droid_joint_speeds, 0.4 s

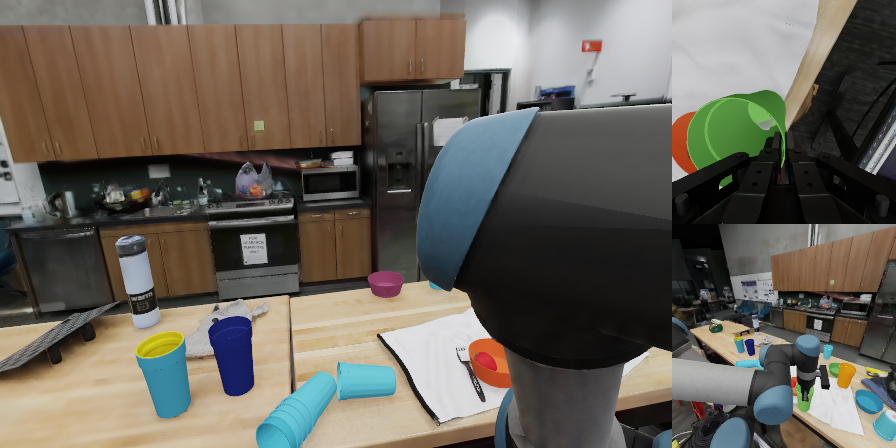R joints -238 -121 134 -104 -85 12, 272 -146 152, 8 3 -100, -94 -34 -9, 3. Camera -152 428 540, 93 -24 -27, -26 -96 -6

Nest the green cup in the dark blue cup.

[0.01, -0.06, -0.29, 0.35, 0.00, 0.01, 1.00]
